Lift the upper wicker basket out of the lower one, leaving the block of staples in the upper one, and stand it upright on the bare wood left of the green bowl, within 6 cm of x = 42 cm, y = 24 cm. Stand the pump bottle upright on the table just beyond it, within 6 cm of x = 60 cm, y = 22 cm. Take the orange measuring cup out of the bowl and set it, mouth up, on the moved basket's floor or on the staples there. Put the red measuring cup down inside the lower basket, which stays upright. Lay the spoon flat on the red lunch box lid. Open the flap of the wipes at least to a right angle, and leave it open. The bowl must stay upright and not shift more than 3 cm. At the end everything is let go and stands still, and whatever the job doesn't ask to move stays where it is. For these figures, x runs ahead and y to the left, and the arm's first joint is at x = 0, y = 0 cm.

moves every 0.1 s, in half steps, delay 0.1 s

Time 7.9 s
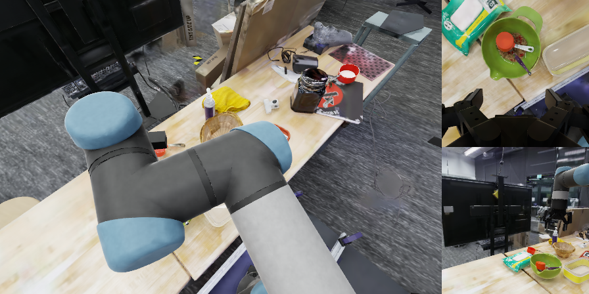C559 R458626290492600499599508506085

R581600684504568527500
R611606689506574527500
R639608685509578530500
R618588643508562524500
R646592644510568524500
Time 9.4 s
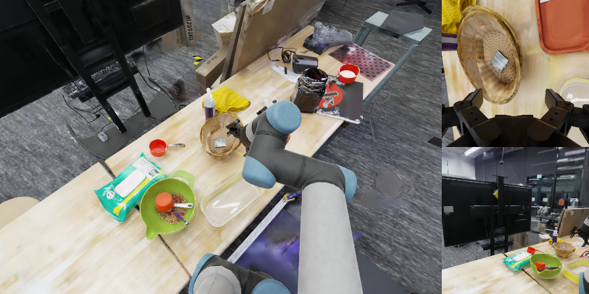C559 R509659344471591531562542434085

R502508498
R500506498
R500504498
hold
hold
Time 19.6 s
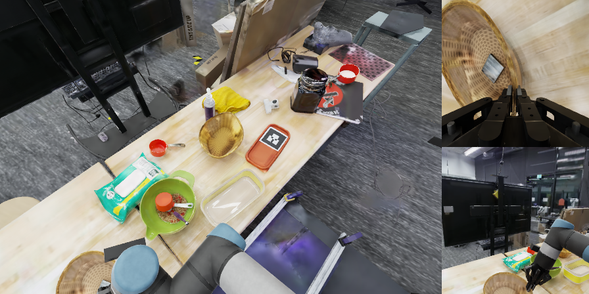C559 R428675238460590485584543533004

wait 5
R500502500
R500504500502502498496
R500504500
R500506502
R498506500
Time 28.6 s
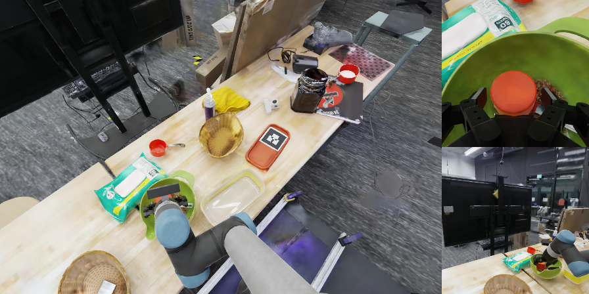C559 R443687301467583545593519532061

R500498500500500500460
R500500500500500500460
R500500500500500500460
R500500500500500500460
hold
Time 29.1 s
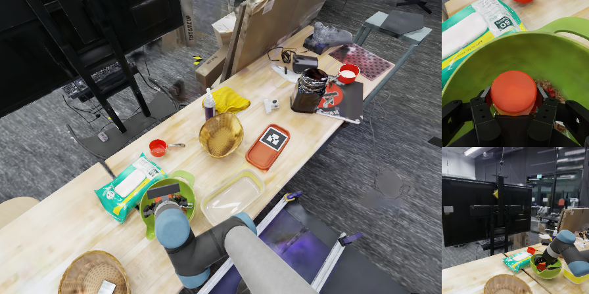C559 R443687301467583545593519532058

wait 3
R503472494
R508442489
R506398487
R502362486
R476348476485498506490
R449346463472498510490
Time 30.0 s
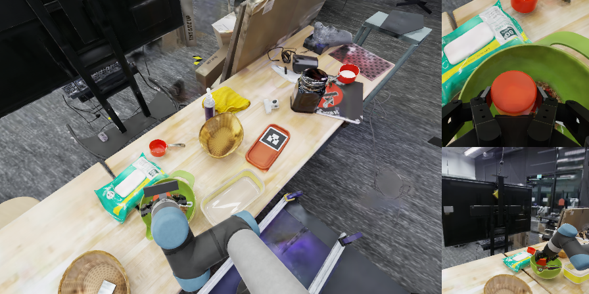C559 R444674300467583545593519532058

R419352448457496515490
R399360437448496520490
R418396446457498515490
R410398442455498517490
R403398439450498518490
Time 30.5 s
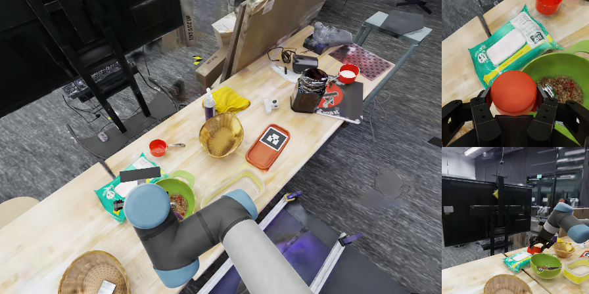C559 R432654293460588526590533528058

R389390435446498519490
R380384429440496522490
R374380428438496522490
R404408443451498516490
R404406445451498516490
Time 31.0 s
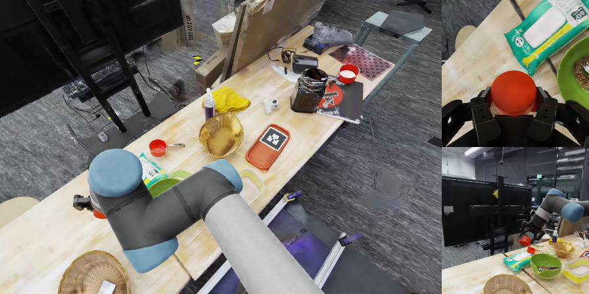C559 R415637283450586499585549518058

R417418452457498515490
R420424454461498514490
R440444468470500511490
R461464479481500507490
R478482488489500504490
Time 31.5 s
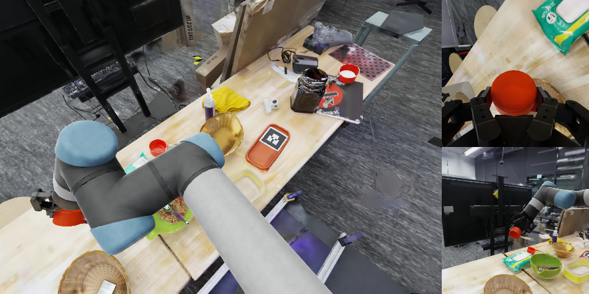C559 R404626276444581483581558508058

R488494496494500501490
R494498499
hold
hold
hold
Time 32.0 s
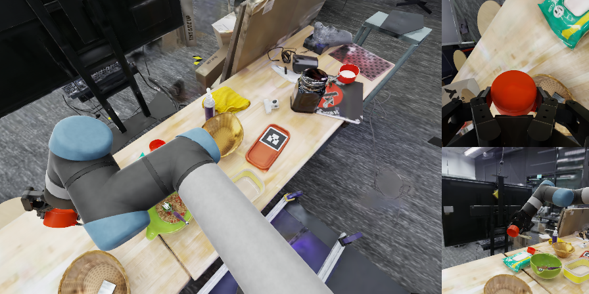C559 R402625276443580481581559506058

hold
R488510500498500500490
R450530498488500502490
R396562491475500502490
R338604477459500503490
R291648453445500501490
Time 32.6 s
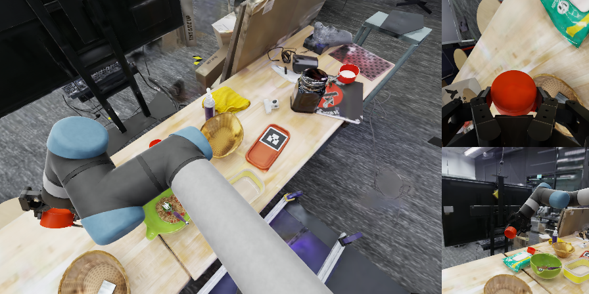C559 R394630275443578475581559502058

R325628457453500500490
R311660430448500495490
R313684406444498493490
R353650419457498493490
R358666401455498490490
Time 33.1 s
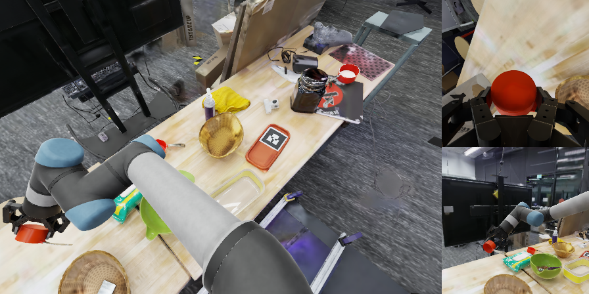C559 R365653266444569454582556486058

R381660399459498489490
R406638409465498490490
R434600432475498494490
R461562457485498495490
R480532476492500499490
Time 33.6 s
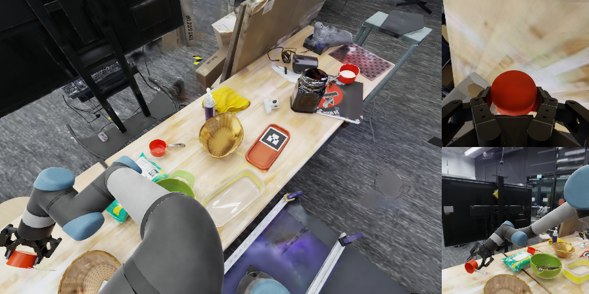C559 R351673254448562442584549477058

R492516488
R497506495
hold
hold
hold
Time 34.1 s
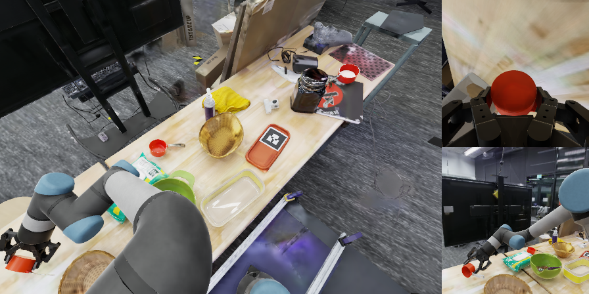C559 R349675252448562441584548476058

hold
hold
R500524500
R500566500
R500588500
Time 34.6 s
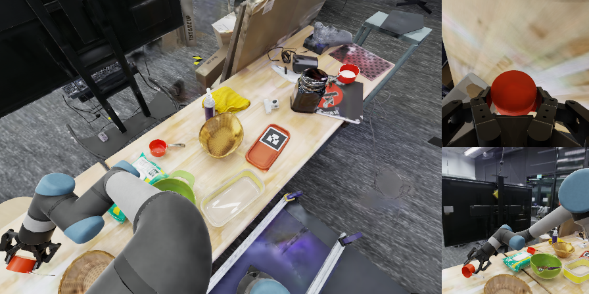C559 R349676252448562441584548476058

R500578500
R500556500
R500532500
R500516500
R500508500
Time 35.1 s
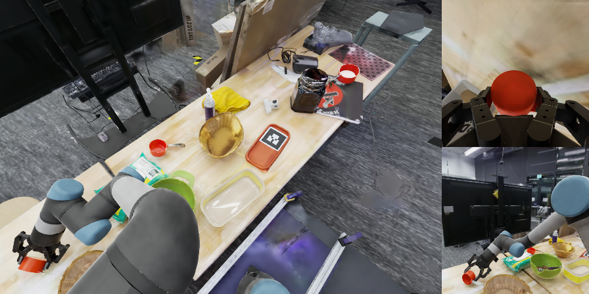C559 R349686252448562441584549476058

hold
hold
R500494500
R500494500
R500494500
R500494502
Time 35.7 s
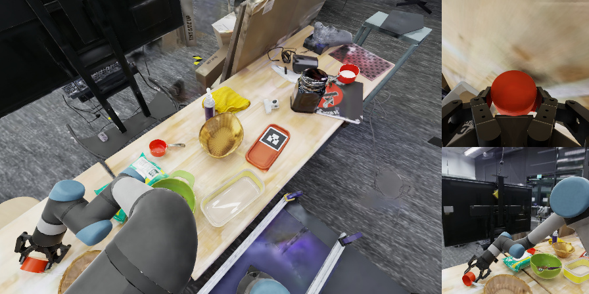C559 R350687252448562441584548476058

R500494502
R500494502
R500494502
R500496502
hold
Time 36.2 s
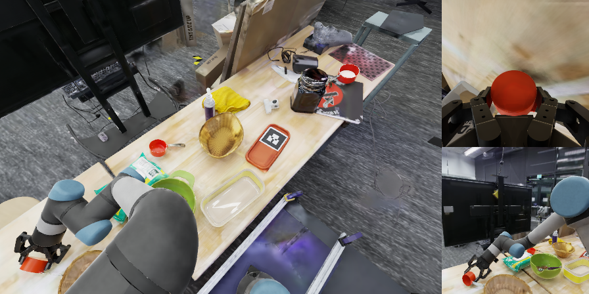C559 R350686252448562441584548476058

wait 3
R500502502
R498504502
R498504502
R498506502
R500510502
R500510500
R500512500
R500514500
R500514500
R500514500
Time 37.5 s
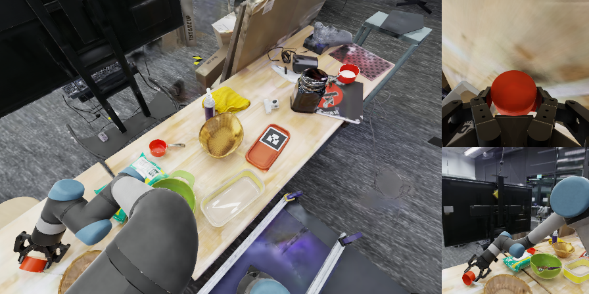C559 R349686253448562441584549477058

R500514498
R502514498
R502512498
R502512498
R502512498
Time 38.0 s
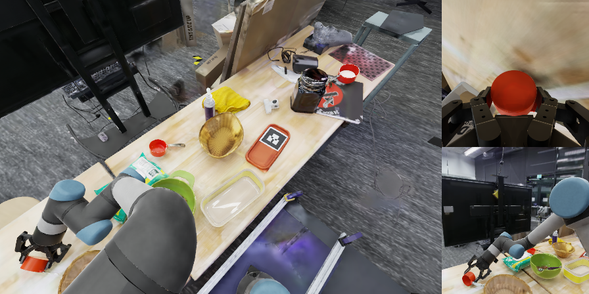C559 R349687253448562441584549477058

R502512498
R502512498
R502512498
R500500500
R500500500500500500490
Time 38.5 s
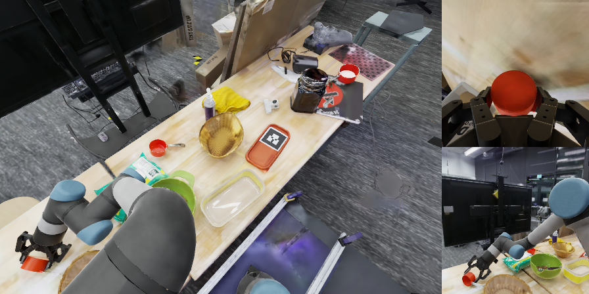C559 R349688253448561441584549477058

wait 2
R500500500500500500520
R500500500500500500520
R500500500500500500520
R500500500500500500520
R500500500500500500516
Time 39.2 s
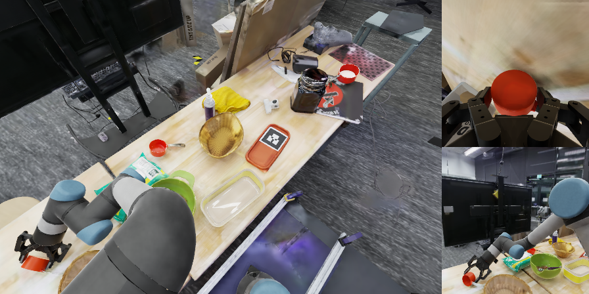C559 R349688253448561441584549477077

hold
hold
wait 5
R502496500513504492500
R502490500529508487500
R502486500542512479500
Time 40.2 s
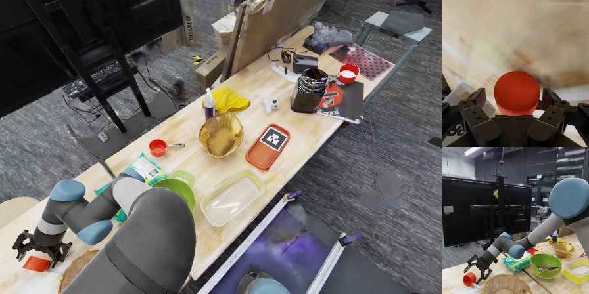C559 R349688253448564443584548477078

R502482500551514476500
R502482500555514473500
R500480500557516473500
R500480500557516473500
R500482500557516473500
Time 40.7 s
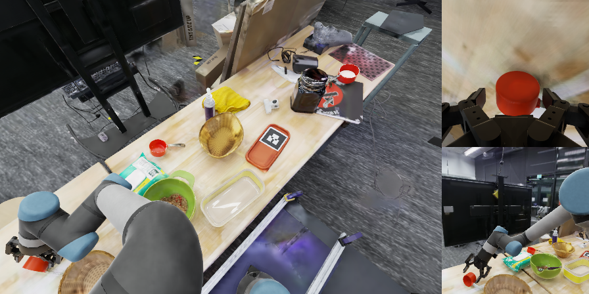C559 R349687253455583467589542483078

R500482500558516471500
R500484500560516471500
R500486500560516471500
R500486498560516471500
R502488498560516471500
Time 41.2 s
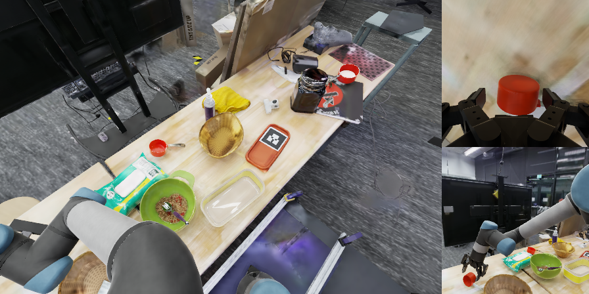C559 R349685254467595497594532487078

R502492498558516471500
R502496498544512479500
R500498498531508485500
R501500496517504493500
R499502496509502495500
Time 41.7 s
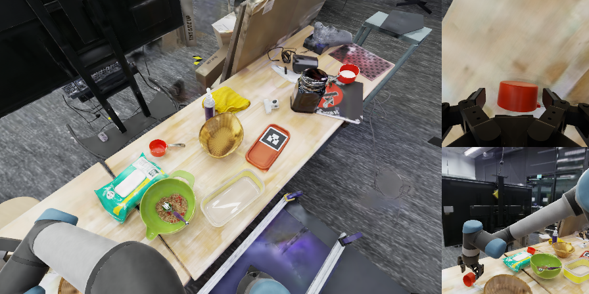C559 R350684254479595522596524488078

R499504496
R501504496
R501504496
R501502496
hold
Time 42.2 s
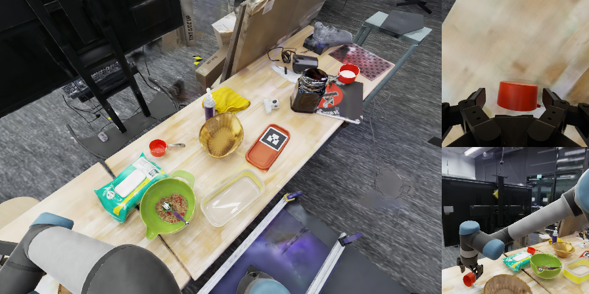C559 R350684254480595524596523488078

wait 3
R500502502513504494500
R500502502527506486500
R500504500542510481500
R500504500551512474500
R500504498555514473500
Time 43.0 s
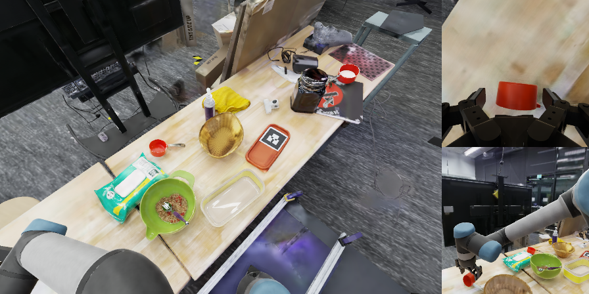C559 R350685253487593535597519487078

R500502498560514471500
R500502498560514471500
R500500500562514470500
R500500500562514470500
R500500500562514470500
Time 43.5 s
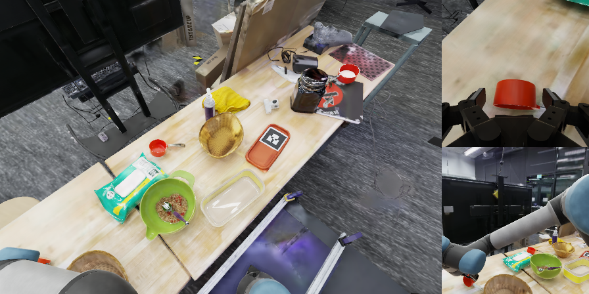C559 R350686253504578562598508484078

R500502500551512474500
R500504502542508481500
R500506502531506485500
R500506502522504489500
R499506504515502492500
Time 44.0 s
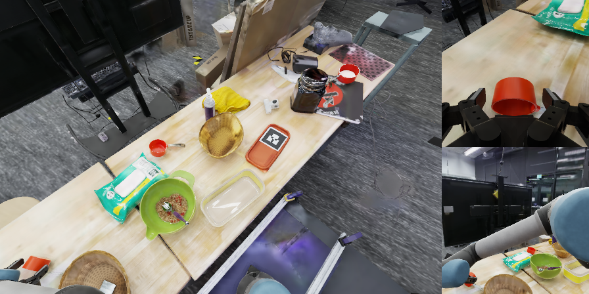C559 R350686254516561578598501479078

R499506504509502495500
R499506504
R501506504
R501506504
R501506506
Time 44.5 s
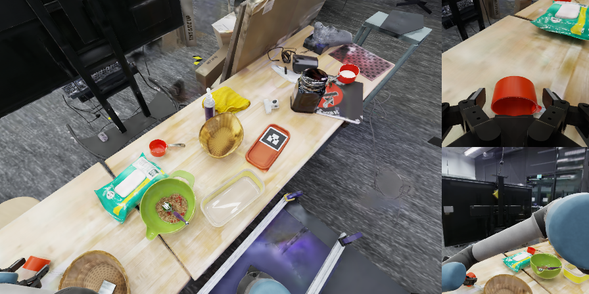C559 R350687254518558580598500479078

R501506506
R501506508
R503508509
R503508509
R503508509
